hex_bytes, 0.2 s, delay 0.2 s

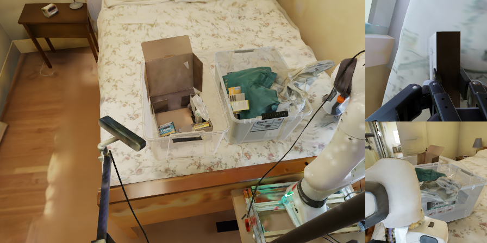R 867 1044 787, 50 87 1, -79 46 -40, 25. Camera 1103, 0 82 57, 100 0 0

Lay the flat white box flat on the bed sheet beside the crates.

7FB7BA79A8077E07D5FFE
